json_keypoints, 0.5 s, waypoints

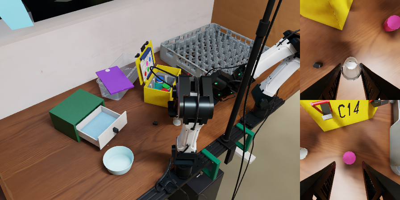R 214 -98 55, 64 14 -76, 20 -98 0, 56. L 221 64 53, 34 -25 -90, -62 -79 -2, 40. Camera -356 698 881, 58 -48 -66, -63 -77 0
{"right": {"points": [137.4, -114.7, 145.8, 206.4, -61.1, 55.1, 221.8, -135.9, 54.8]}, "left": {"points": [179.4, 94.6, 161.2, 202.1, 41.0, 52.1, 238.9, 87.8, 53.0]}}

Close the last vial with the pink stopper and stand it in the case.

{"right": {"points": [154.7, -111.9, 120.0, 223.7, -60.6, 28.8, 238.1, -131.1, 28.4]}, "left": {"points": [175.7, 98.0, 175.1, 192.0, 37.7, 65.5, 240.1, 99.1, 66.6]}}
